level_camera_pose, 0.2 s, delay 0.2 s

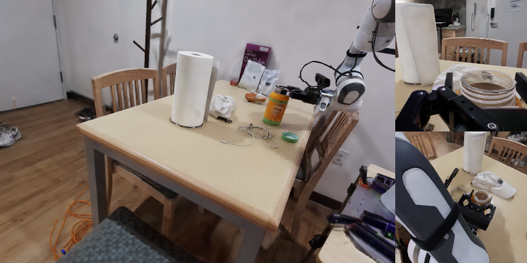R 424 236 1052, -98 -1 19, 19 0 98, 78. Camera 408, 6 43 90, 99 -14 0
R606559513402499519519500598078

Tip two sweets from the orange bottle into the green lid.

R605559514402500521521501598078
